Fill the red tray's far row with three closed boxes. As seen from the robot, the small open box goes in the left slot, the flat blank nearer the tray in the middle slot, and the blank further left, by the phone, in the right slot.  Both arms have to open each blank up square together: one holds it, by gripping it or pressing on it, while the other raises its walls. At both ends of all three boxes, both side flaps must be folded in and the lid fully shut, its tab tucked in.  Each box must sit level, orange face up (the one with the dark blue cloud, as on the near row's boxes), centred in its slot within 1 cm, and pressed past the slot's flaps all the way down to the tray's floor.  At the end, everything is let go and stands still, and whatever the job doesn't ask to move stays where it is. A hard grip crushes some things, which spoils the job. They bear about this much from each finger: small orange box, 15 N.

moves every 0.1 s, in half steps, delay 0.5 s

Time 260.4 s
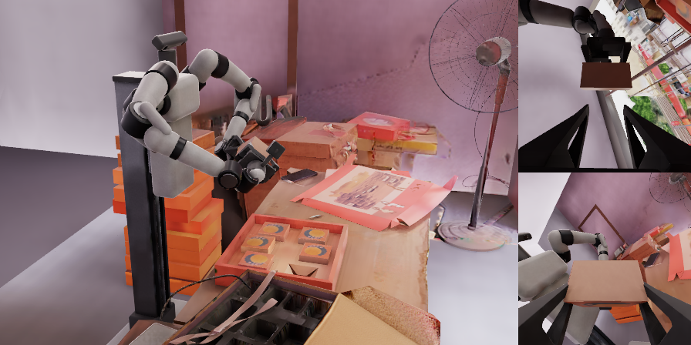C520 R500636665507477597576564510079e421597612 L492642688537470412576564510049e489612791

L510492480
L502504482
L495514481
L492516477
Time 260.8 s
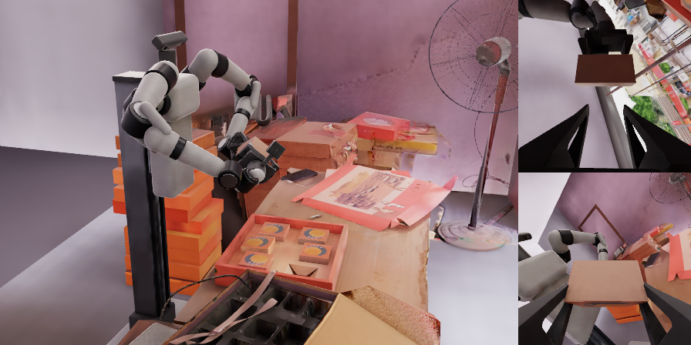C520 R500636665507477597576564510079e421597612 L495639687537469412577563510049e488610792

L491516480
L494514483
L496510482
L499508485
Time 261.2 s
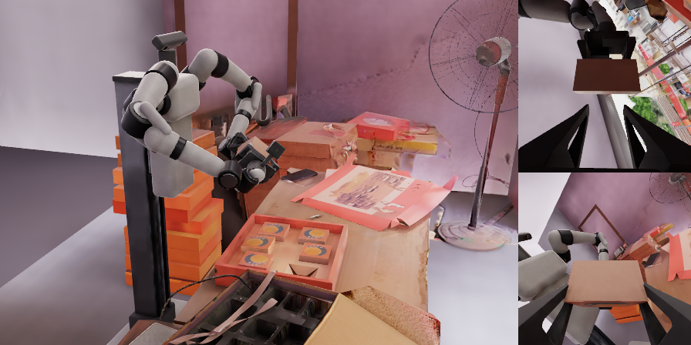C520 R500636665507477597576564510079e421597612 L496639682536470412576564510049e490612789

L500504489
L503498503
L510490516
L511490517
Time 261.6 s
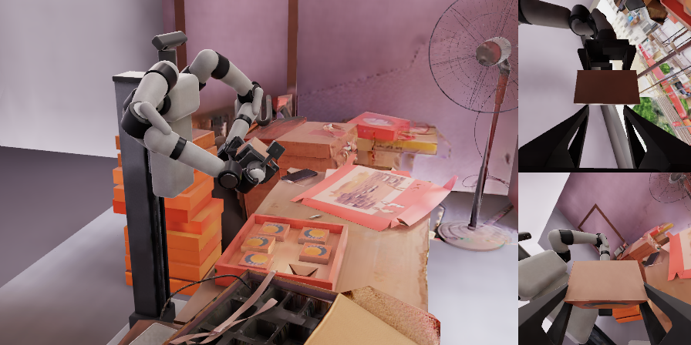C520 R500636665507478597576564509079e421598612 L494641679537469412576564510049e491616786

L503500520
L492506520
L490510520
L492508520
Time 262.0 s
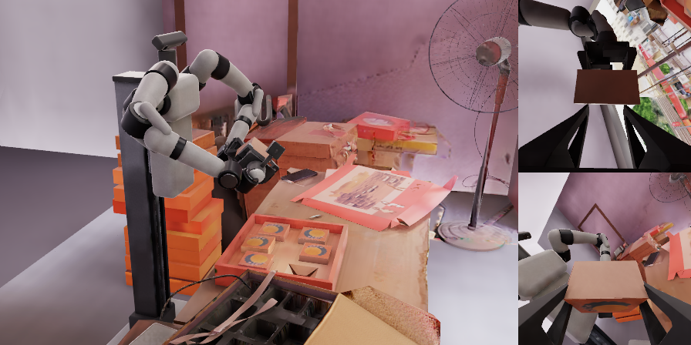C520 R500636665507478597576564509079e421598612 L494641678537469412576564509049e491617786

L492506518
L490506514
L491506510
L489508506
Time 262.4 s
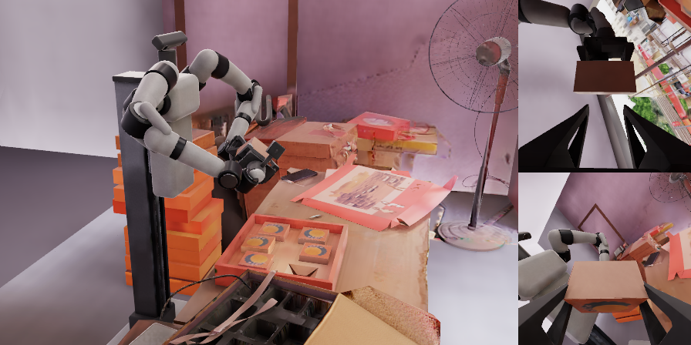C520 R500636665507478597576564509079e421598612 L494641682537470412576564510049e490614788

L487510505
L489512504
L491512505
L492510503
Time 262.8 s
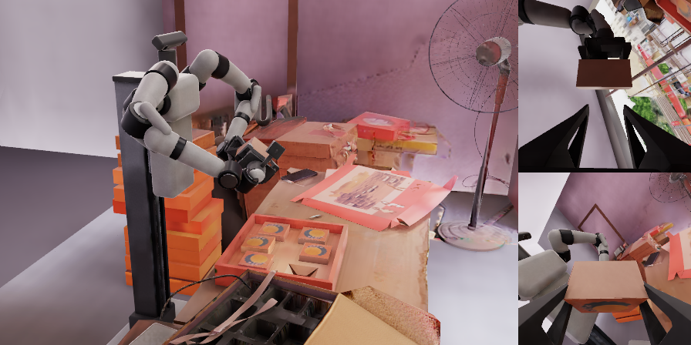C520 R500636665507478597576564509079e421598612 L493642685537470412576564510049e489614790

L492510503
L492512503
L492512503
L492512503
